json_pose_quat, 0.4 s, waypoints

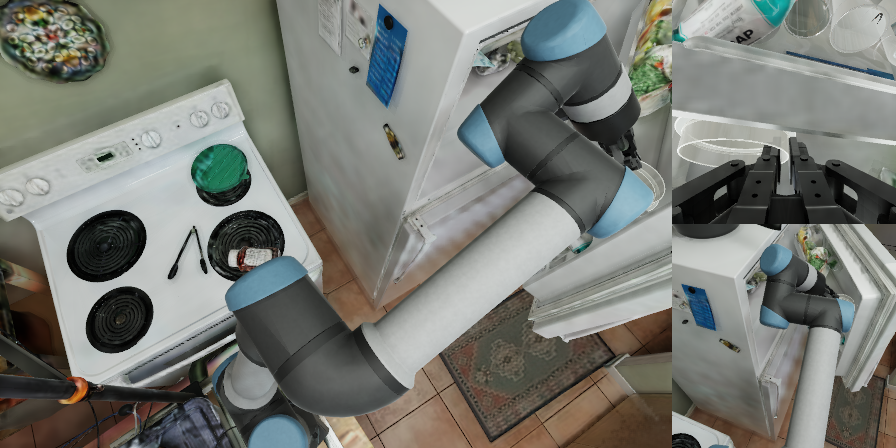R 716 -133 601, 38 -64 -67, 86 51 0, 7. Camera 158 -15 1074, 31 28 -91, 68 -74 0
{"arm": {"position": [0.716, -0.133, 0.601], "rotation": [0.354, 0.451, 0.793, -0.203], "gripper": 0.007}}

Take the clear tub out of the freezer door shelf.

{"arm": {"position": [0.717, -0.106, 0.678], "rotation": [0.373, 0.369, 0.836, -0.164], "gripper": 0.000}}
